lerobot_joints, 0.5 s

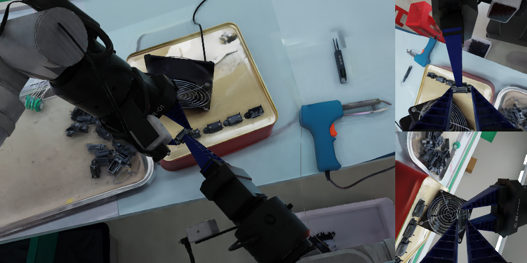R joints -34 -41 84 -112 64 60 -98, 386 -2 149, 85 49 -17, -6 42 91, 14. L joints -72 36 -55 -59 108 81 -142, 399 10 152, -32 -55 -77, -41 81 -41, 32. Camera 157 36 855, 32 -7 -94, -22 -97 0
{"right_j1.pos": -34.1, "right_j2.pos": -41.2, "right_j3.pos": 84.5, "right_j4.pos": -111.6, "right_j5.pos": 63.8, "right_j6.pos": 60.4, "right_j7.pos": -98.4, "right_grip.pos": 13, "left_j1.pos": -72.5, "left_j2.pos": 36.2, "left_j3.pos": -54.7, "left_j4.pos": -58.6, "left_j5.pos": 108.3, "left_j6.pos": 80.7, "left_j7.pos": -141.7, "left_grip.pos": 31}

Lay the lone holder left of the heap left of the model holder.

{"right_j1.pos": -34.1, "right_j2.pos": -41.2, "right_j3.pos": 84.5, "right_j4.pos": -111.6, "right_j5.pos": 63.8, "right_j6.pos": 60.4, "right_j7.pos": -98.4, "right_grip.pos": 6, "left_j1.pos": -72.5, "left_j2.pos": 36.2, "left_j3.pos": -54.7, "left_j4.pos": -58.6, "left_j5.pos": 108.3, "left_j6.pos": 80.7, "left_j7.pos": -141.7, "left_grip.pos": 45}
